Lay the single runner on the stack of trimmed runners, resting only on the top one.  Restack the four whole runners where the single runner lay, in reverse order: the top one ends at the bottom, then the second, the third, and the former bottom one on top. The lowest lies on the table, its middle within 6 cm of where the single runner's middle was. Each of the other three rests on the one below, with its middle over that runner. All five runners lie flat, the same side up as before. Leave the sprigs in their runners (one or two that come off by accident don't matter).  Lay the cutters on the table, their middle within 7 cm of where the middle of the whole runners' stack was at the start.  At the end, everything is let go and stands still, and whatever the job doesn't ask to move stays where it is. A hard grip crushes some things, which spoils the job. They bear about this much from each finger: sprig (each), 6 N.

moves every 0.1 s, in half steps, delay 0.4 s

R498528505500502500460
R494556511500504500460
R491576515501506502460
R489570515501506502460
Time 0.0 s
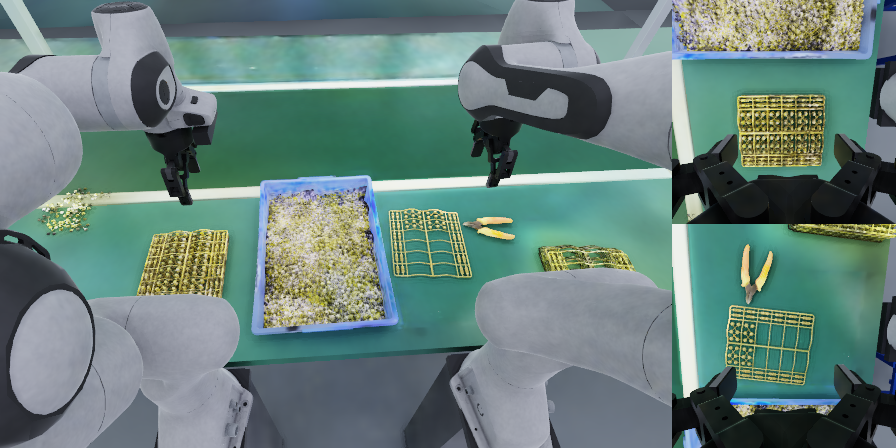C551 R574639397503600500512500401085e585553281 L426639384500600498509498400085e434554268

R491562515501504502461
R491564515500504500471
R492568516500506500481
R491568515501506502490
R493566514
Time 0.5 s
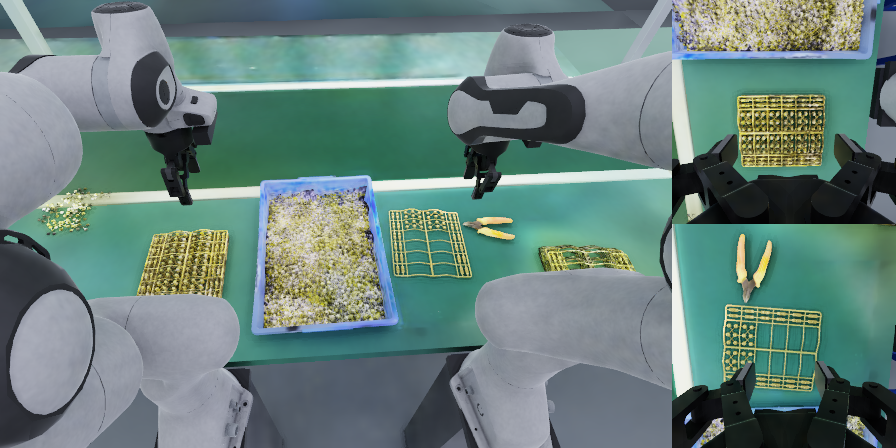C551 R573655400502600500508500400044e584550289 L426639384500600498509498400085e434554268

R493568514499504503500
R492568516498506501500
R492568516500506500500
R493566514
R494566511501504502500
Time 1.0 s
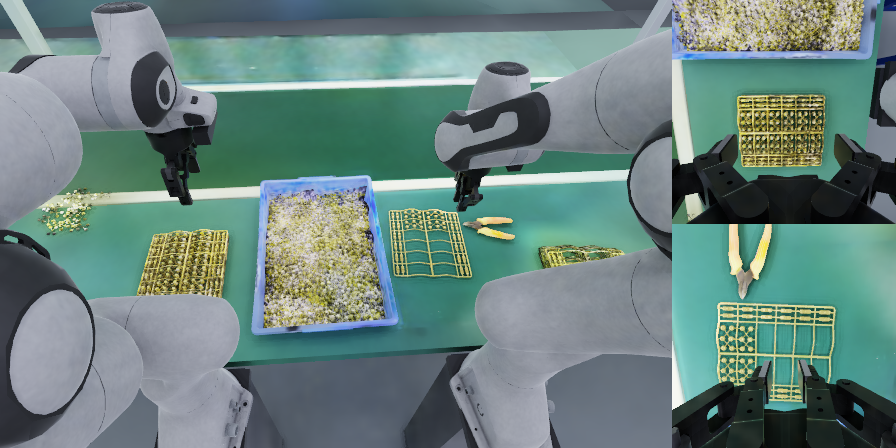C551 R571672403501600500504500400024e582547304 L426639384500600498509498400085e434554268

R496562510
R497552510
R499540507
R500520504
R499518503502502499500
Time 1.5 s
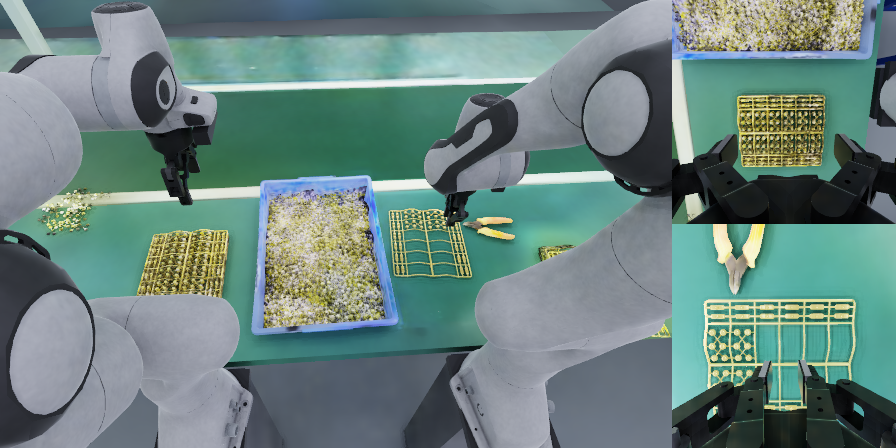C551 R569690406500600499500499400024e580546321 L426639384500600498509498400085e434554268

R499518503
R500526500
R501522502
R500516504
R499514503
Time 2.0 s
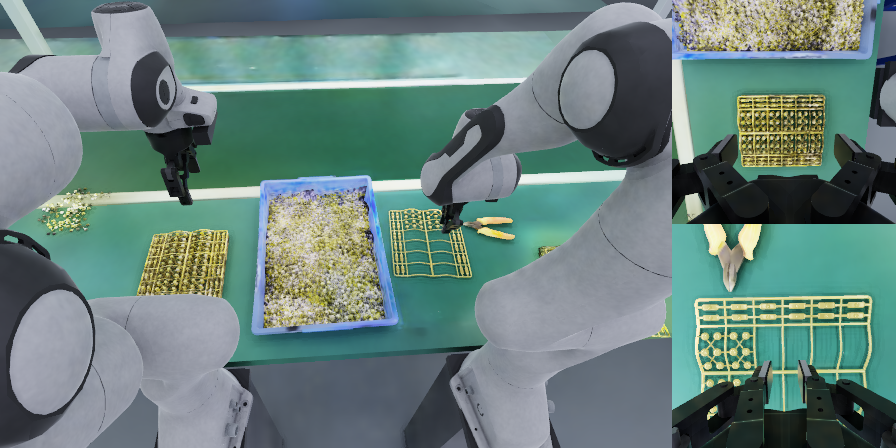C551 R568696406500600500499500400024e579548331 L426639384500600498509498400085e434554268

R499516503
R501516502
R501508502
hold
hold
